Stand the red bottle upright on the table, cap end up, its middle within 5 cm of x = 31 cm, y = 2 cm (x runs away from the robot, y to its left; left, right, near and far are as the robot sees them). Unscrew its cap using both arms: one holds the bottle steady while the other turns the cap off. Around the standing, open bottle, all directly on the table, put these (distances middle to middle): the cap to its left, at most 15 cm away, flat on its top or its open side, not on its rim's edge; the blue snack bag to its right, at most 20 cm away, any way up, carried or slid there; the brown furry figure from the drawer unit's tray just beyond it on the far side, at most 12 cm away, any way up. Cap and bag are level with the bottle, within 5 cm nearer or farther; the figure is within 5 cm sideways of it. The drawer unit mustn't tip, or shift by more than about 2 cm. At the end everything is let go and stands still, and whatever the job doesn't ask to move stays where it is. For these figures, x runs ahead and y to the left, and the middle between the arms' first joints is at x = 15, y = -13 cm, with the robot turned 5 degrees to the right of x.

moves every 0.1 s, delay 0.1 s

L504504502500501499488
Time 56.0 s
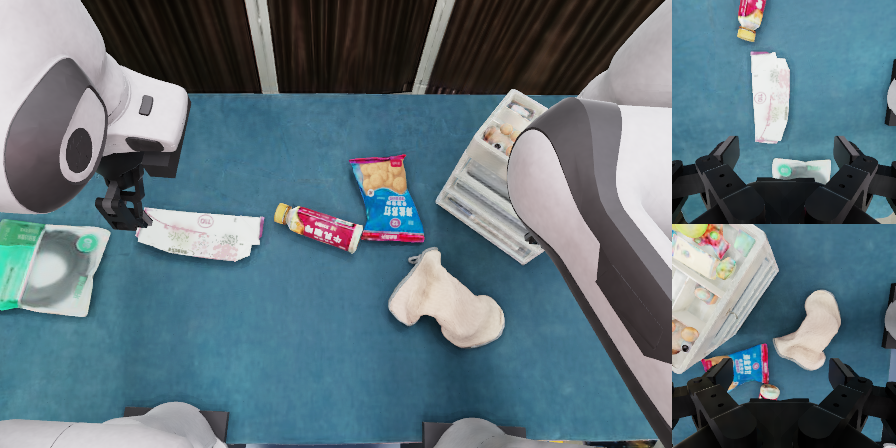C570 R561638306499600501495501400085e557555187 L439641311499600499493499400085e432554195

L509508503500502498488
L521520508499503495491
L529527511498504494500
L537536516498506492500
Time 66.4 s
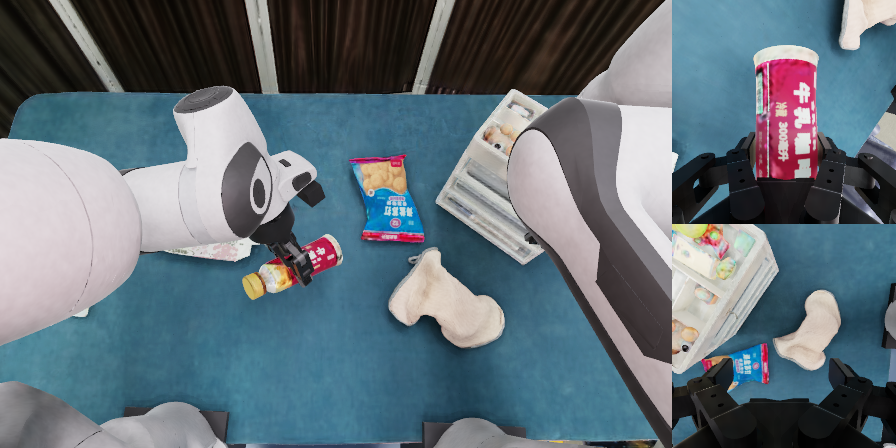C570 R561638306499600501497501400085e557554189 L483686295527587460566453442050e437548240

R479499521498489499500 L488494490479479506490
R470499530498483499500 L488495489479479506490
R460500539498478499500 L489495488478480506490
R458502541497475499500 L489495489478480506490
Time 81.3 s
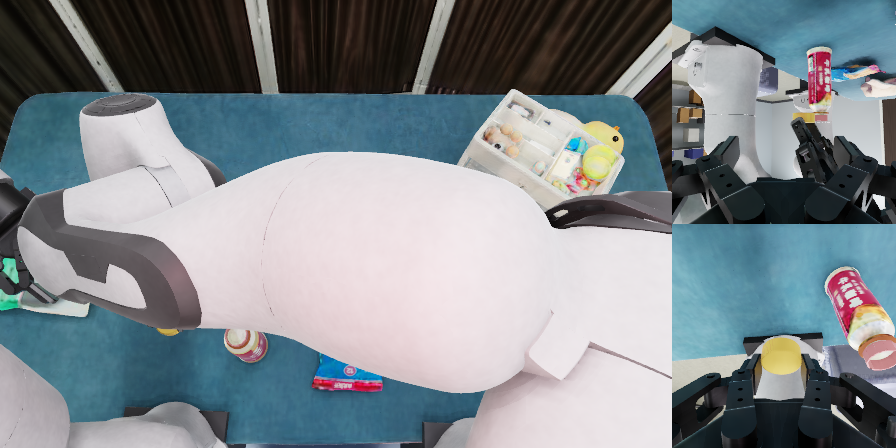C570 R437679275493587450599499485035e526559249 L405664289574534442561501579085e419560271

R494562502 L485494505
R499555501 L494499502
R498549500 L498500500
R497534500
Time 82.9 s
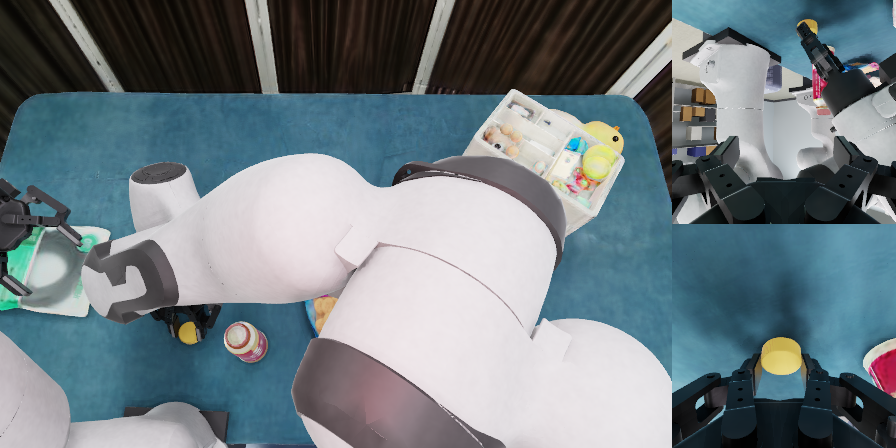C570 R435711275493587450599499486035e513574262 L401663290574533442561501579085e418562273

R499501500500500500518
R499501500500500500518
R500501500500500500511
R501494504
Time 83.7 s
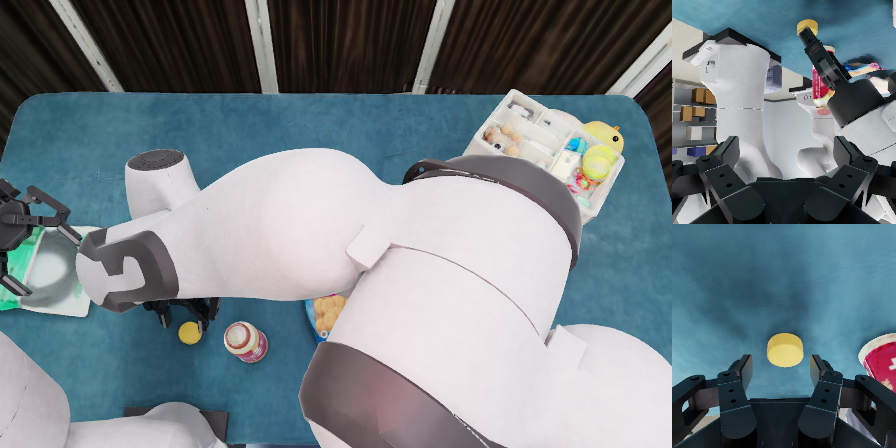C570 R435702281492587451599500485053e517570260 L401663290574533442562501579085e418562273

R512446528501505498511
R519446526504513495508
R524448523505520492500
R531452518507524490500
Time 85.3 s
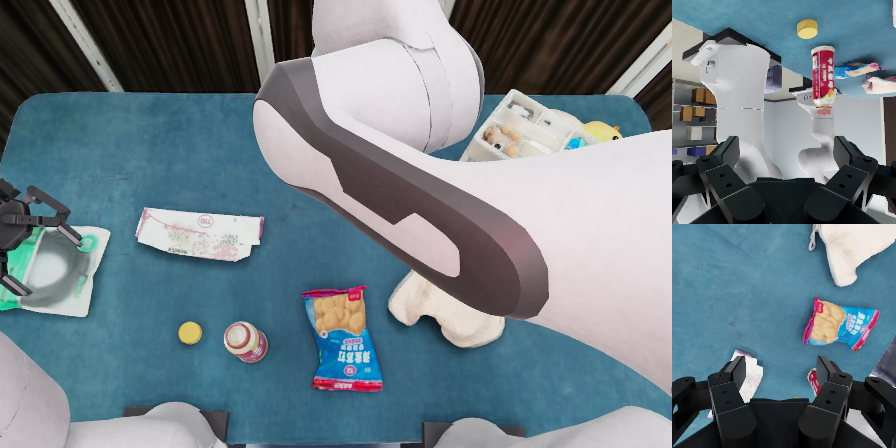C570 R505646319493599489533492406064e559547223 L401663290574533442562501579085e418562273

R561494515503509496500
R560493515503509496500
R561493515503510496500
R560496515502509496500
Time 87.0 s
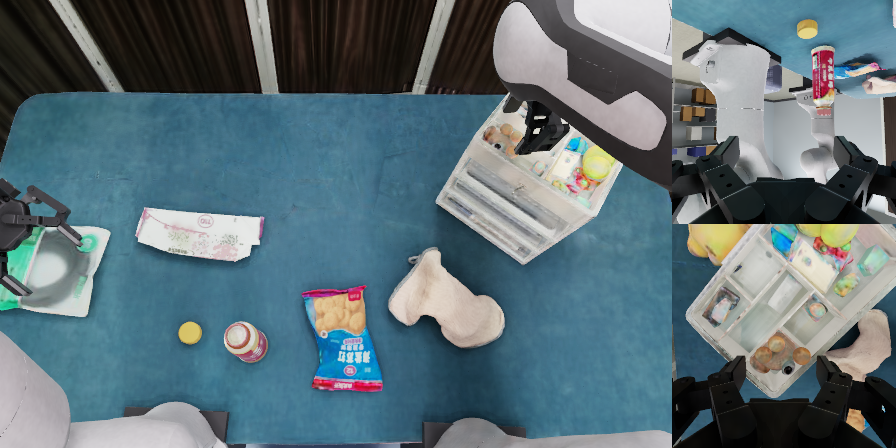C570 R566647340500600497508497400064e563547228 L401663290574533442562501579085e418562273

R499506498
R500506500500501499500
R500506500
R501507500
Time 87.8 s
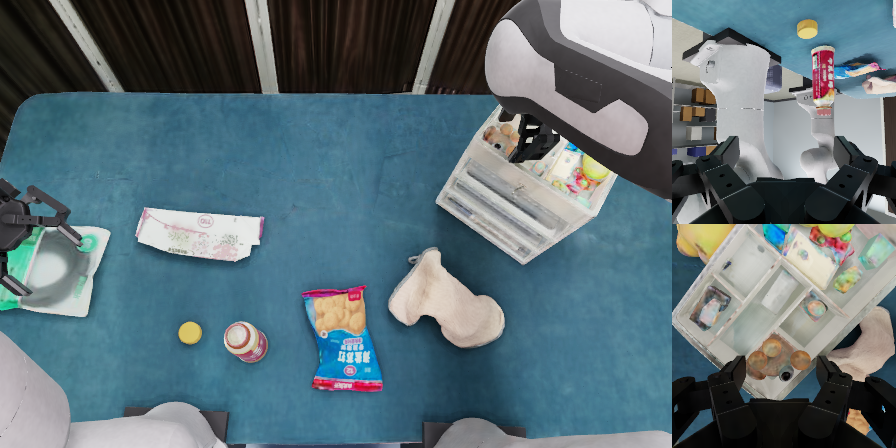C570 R565653339500600496506496400064e563548229 L401663290574533442562501579085e418562273

R501507500
R501506500
R501507501
R500500500
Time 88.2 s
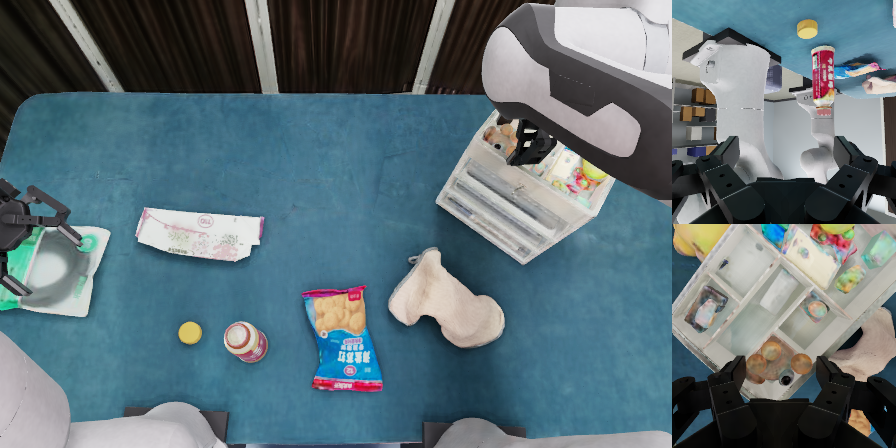C570 R565654339500600496506496400064e563548230 L401663290574533442562501579085e418562273

hold
hold
hold
R500499499
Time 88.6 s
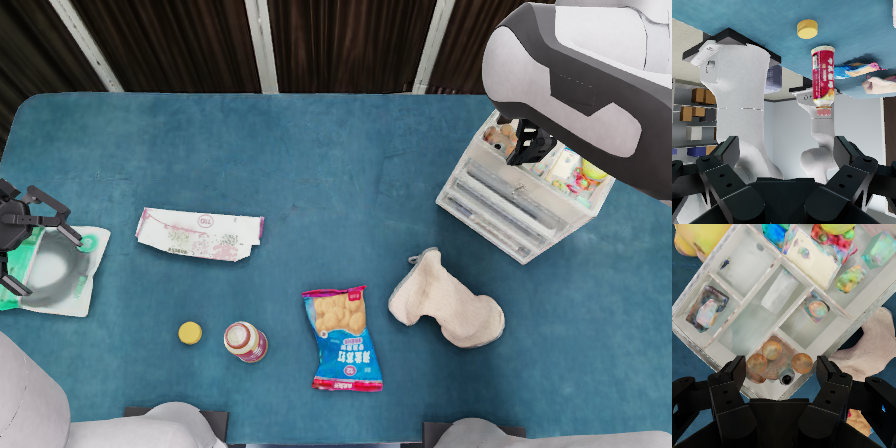C570 R565654339500600496506496400064e563548229 L401663290574533442562501579085e418562273

R500498499
R500497499500500500471
R501497499500500500471
R501498499499500500474
R501500500499500500482
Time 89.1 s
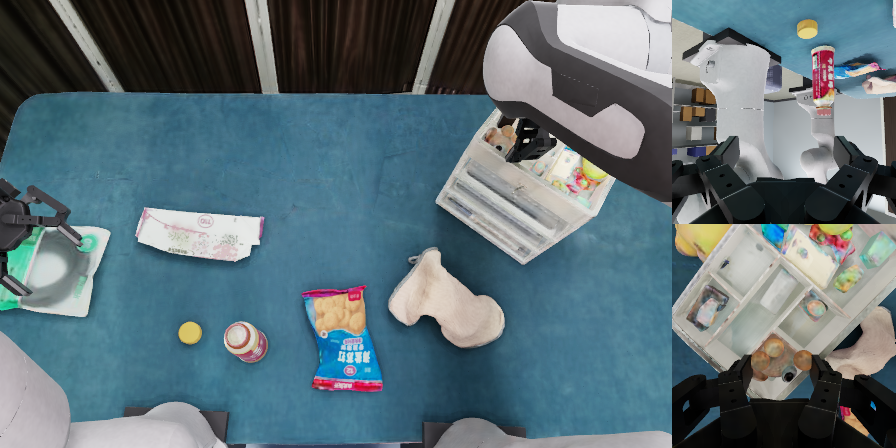C570 R565653339500600496506496400045e563547229 L401663290574533442562501579085e418562273

R500502500500500500489
R500501500500500500489
R500501500500500500489
R500501500
R500501500
R500501500
R500495500
R500488500
R500471500
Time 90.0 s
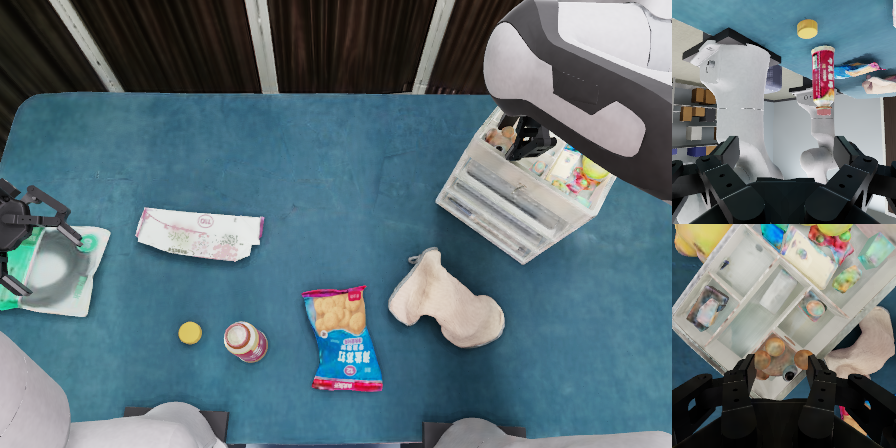C570 R565651339500600496506496400045e563547228 L401663290574533442562501579085e418562273

R501459499
R493457495500496500490
R485463492500492500490
R462483483499482499490
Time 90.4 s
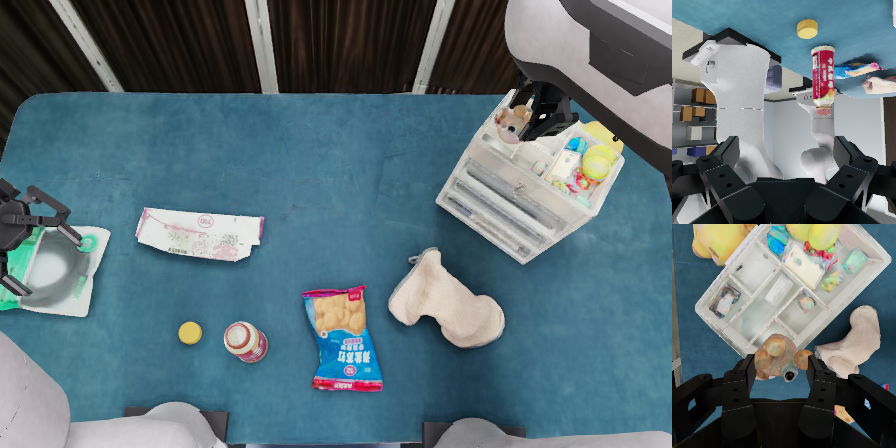C570 R562635338500600497512497401045e564547222 L401663290574533442562501579085e418562273

R447497476499473499490
R438507473500471500490
R443505475501472500490
R445502475501472500490
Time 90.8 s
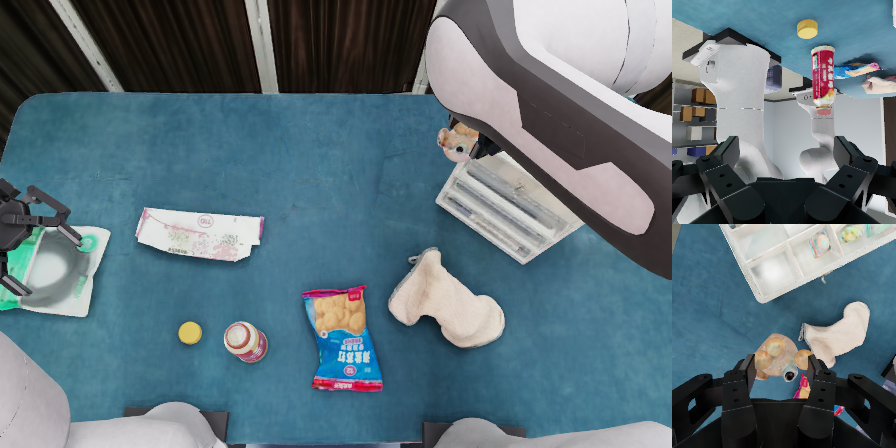C570 R538636327503600496553495415045e564548216 L401663290574533442562501579085e418562273

R441502475500472501490
R441505475500473501490
R444507476500473501490
R444515477500475501490
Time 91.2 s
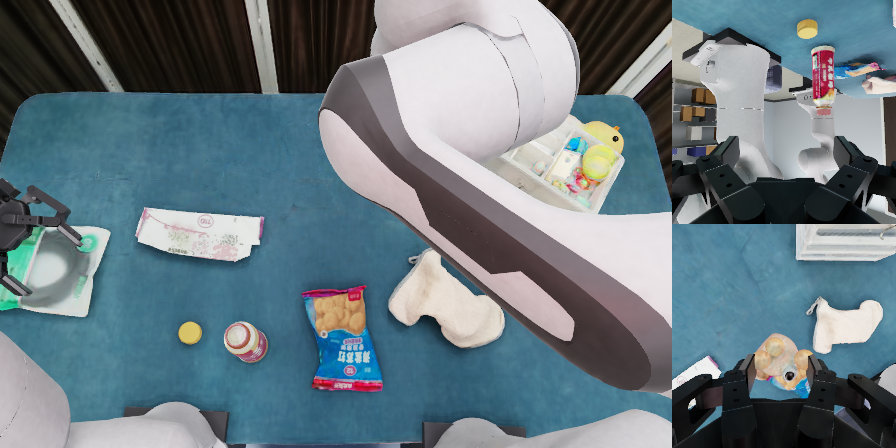C570 R512638316504600498584496446045e564548215 L401663290574533442562501579085e418562273

R444521478500477500490
R448530481500480500490
R450534482500483501490
R453537484500485501490
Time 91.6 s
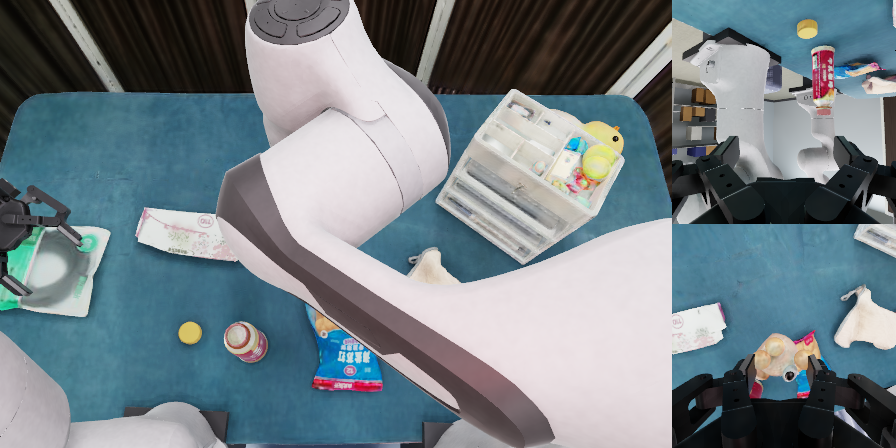C570 R489650307504600499597496475045e558547220 L401663290574533442562501579085e418562273

R452538484500485500490
R453541484500486500490
R455542485500487501490
R468549489500490501490
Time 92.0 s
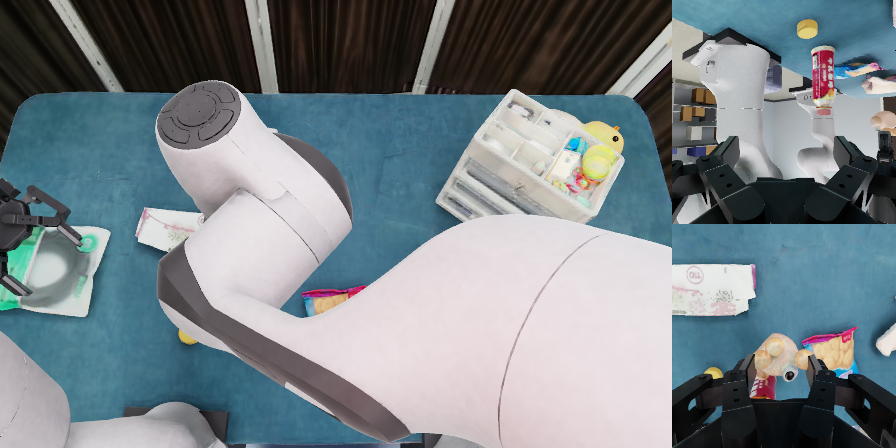C570 R470668298504600500600496497045e547549231 L401663290574533442562501579085e418562273

R476555492500493500490
R488557496501497500490
R493554498
R498538499
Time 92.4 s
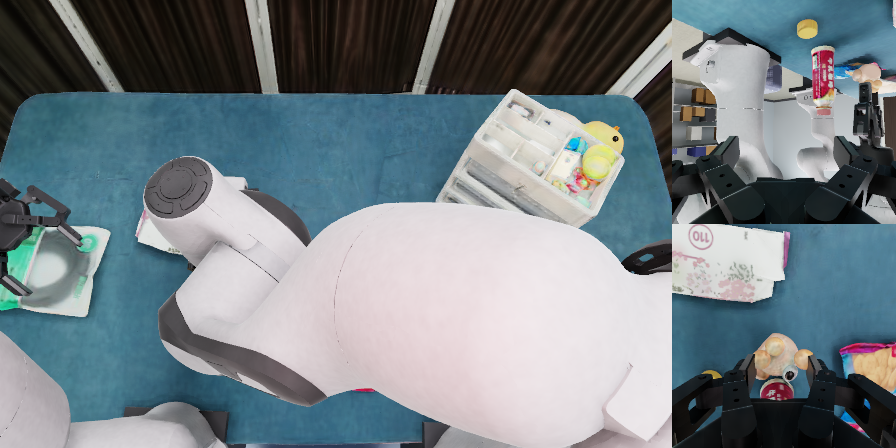C570 R463693295504600500600496503045e534553242 L401663290574533442562501579085e418562273

R498526501
R498515502
R499512502
R499506502
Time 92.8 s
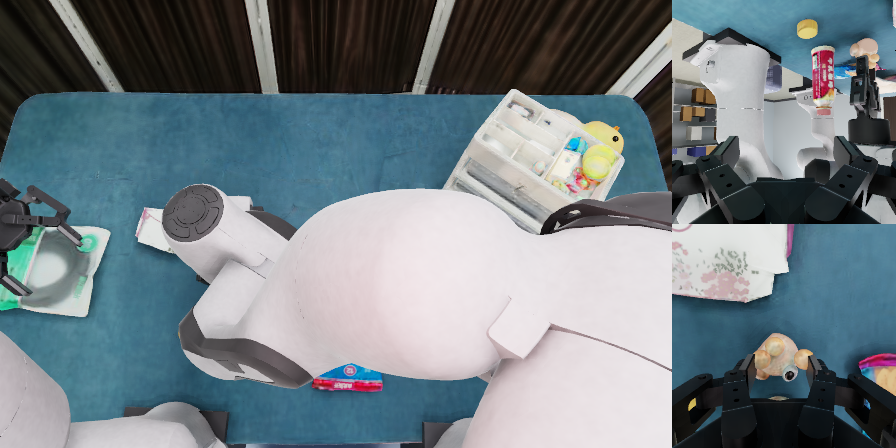C570 R463702294504600500600496503045e529557248 L401663290574533442562501579085e418562273

R499501502
R499498502
R500498502
R500498502
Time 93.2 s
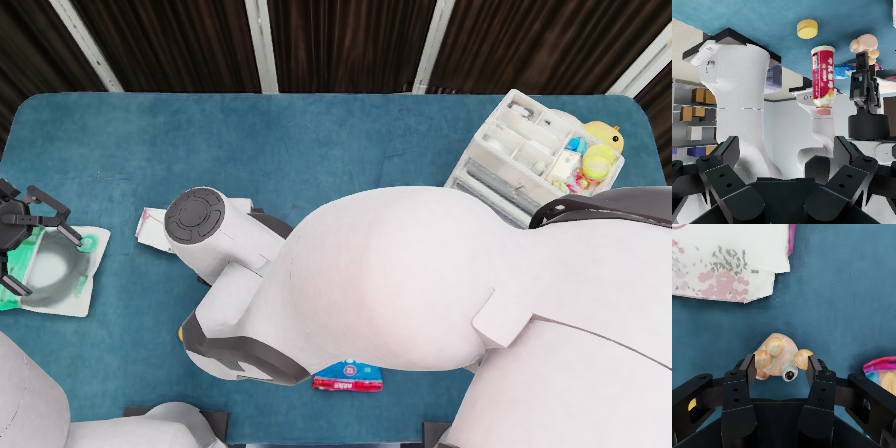C570 R463703295504600500600496503045e528558248 L401663290574533442562501579085e418562273

R500498501
hold
R500499500500500499528
R501499501500500500528
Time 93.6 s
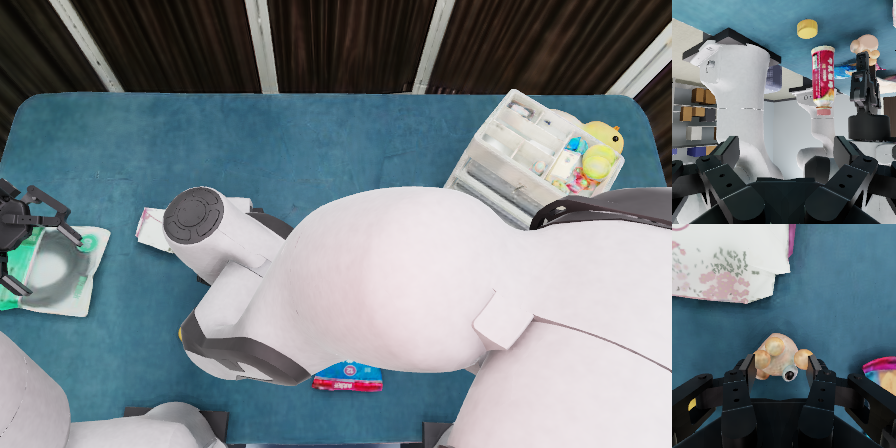C570 R463702295504600500600496503046e528557248 L401663290574533442562501579085e418562273

R500499501500500500527
R500500500500500500519
R500494500500499500510
R500487501
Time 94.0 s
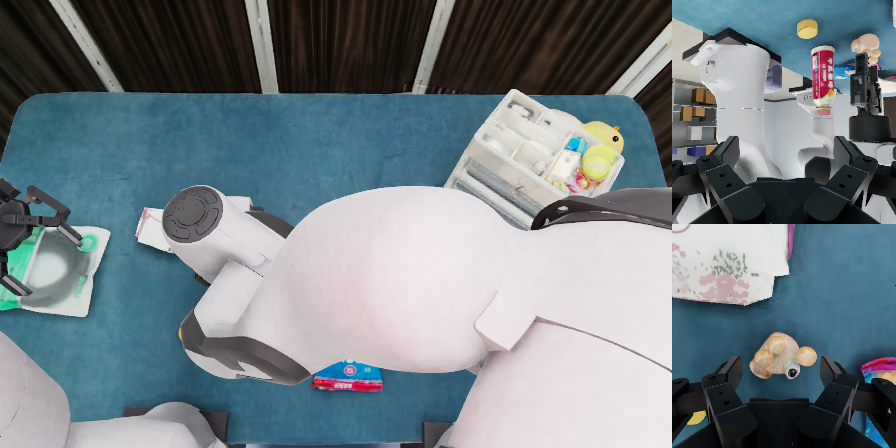C570 R463702295504600500600496503073e530556247 L401663290574533442562501579085e418562273

R501468503
R501456504
R507444511499500500513
R512442516499500500513
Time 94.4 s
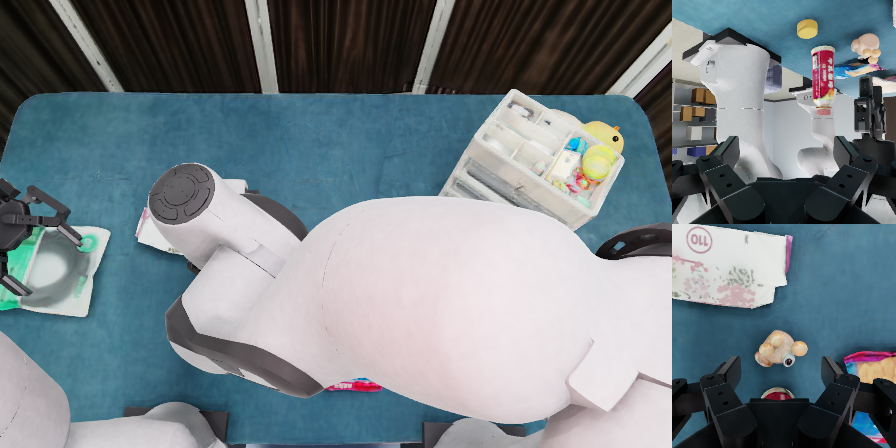C570 R464684298504600501600496503075e537552240 L401663290574533442562501579085e418562273

R516450520499500500510
R515458519
R509475512
R505484508
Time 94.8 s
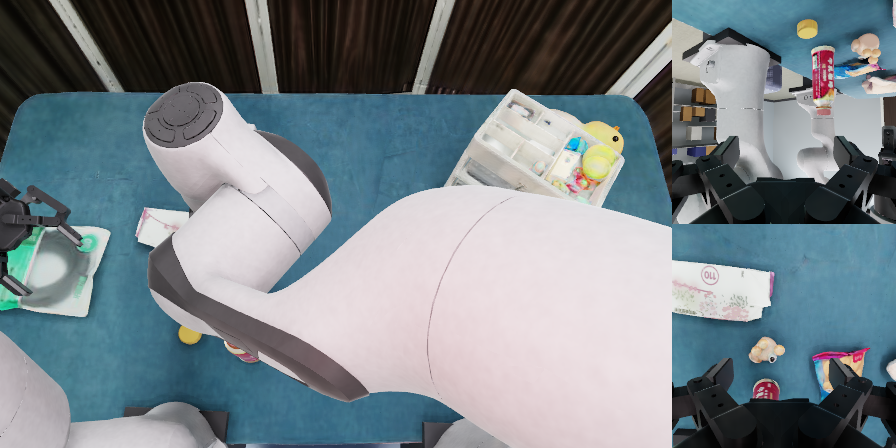C570 R470666306504600501600496503085e545549234 L401663290574533442562501579085e418562273

R501495501
hold
hold
hold
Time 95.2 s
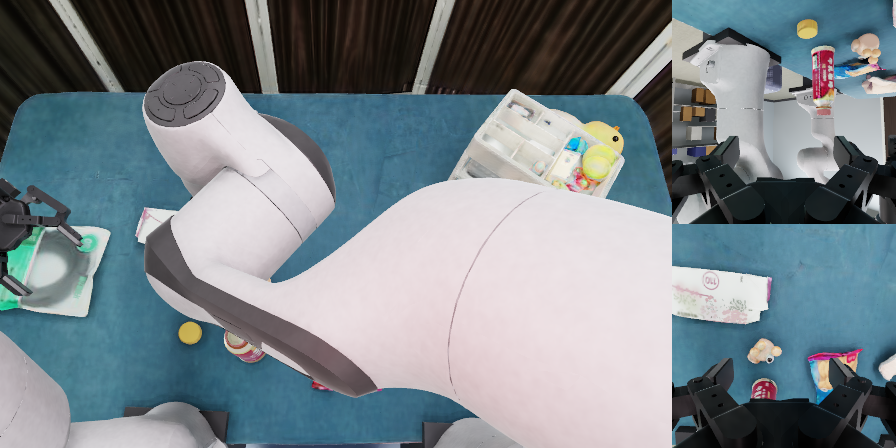C570 R470665307504600500600496503085e546549233 L401663290574533442562501579085e418562273

hold
hold
hold
hold
hold
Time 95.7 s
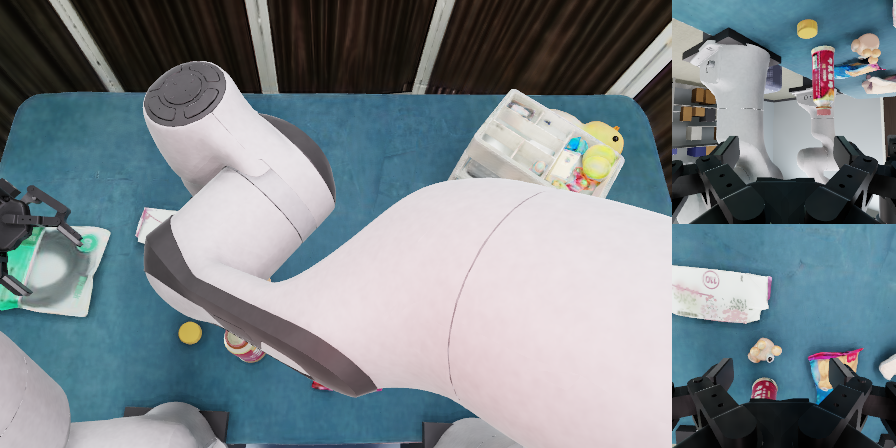C570 R470665306504600500600496503085e546549233 L401663290574533442562501579085e418562273

hold
hold
hold
hold
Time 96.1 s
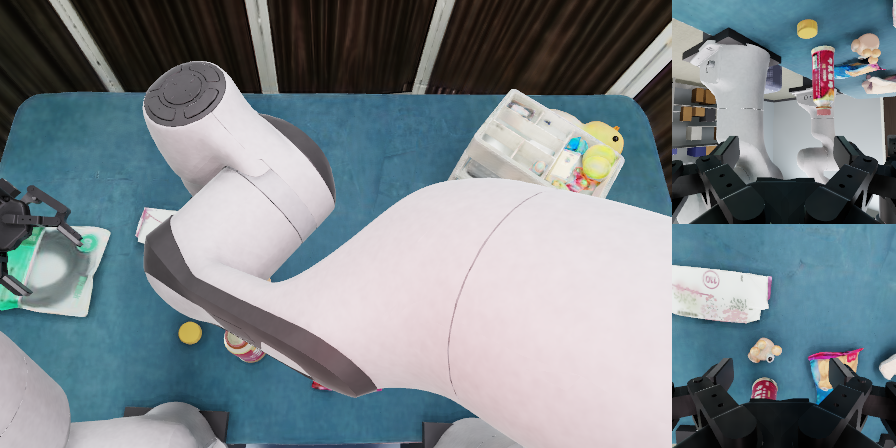C570 R470665306504600500600496503085e546549233 L401663290574533442562501579085e418562273

hold
hold
hold
hold
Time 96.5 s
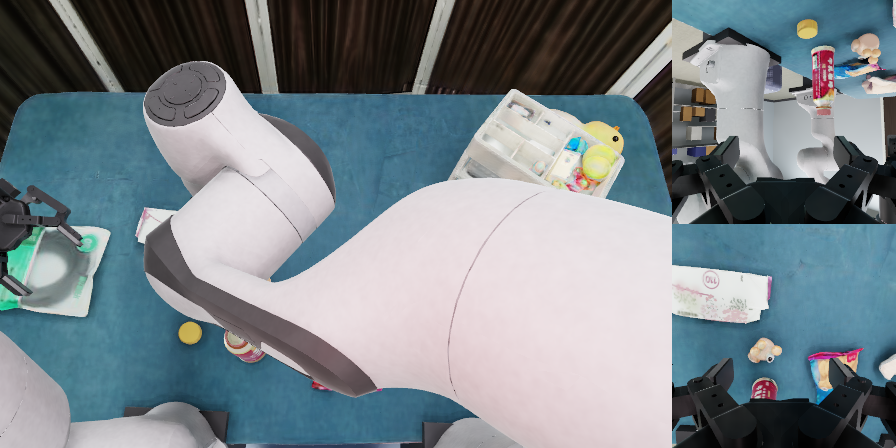C570 R470665306504600500600496503085e546549233 L401663290574533442562501579085e418562273

done
